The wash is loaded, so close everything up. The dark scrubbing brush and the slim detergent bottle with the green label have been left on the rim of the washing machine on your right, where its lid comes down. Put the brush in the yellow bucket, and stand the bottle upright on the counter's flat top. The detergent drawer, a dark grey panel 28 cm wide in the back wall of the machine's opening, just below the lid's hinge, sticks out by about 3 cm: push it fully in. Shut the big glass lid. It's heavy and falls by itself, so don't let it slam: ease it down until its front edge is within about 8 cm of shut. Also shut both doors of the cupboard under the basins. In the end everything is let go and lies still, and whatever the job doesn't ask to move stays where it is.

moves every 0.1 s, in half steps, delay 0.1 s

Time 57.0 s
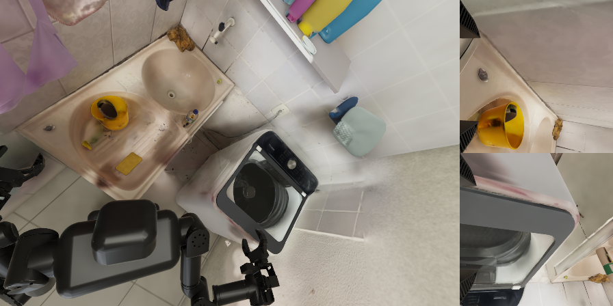C558 R647721214498558581525422557095e583720155 L415739299517526595599496484094e435762177

hold
hold
hold
hold
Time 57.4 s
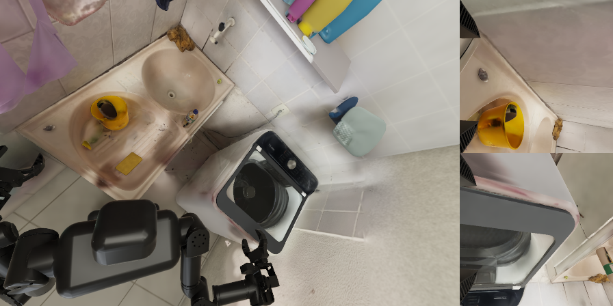C558 R647721214498558581525422557095e583720155 L415739299517526595599496484094e435762177

hold
hold
hold
hold
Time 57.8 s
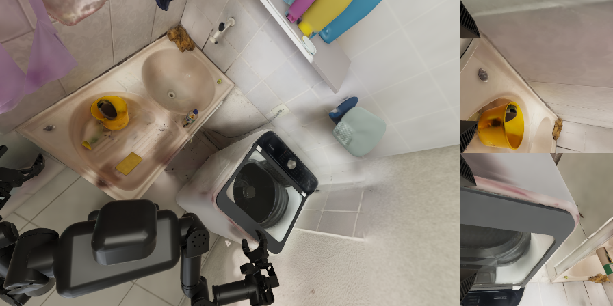C558 R647721214498558581525422557095e583720155 L415739299517526595599496484094e435762177

hold
hold
hold
hold
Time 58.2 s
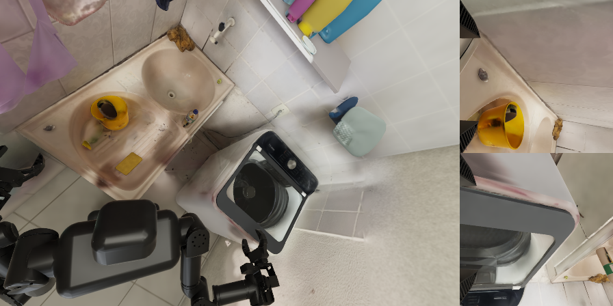C558 R647721214498558581525422557095e583720155 L415739299517526595599496484094e435762177

done
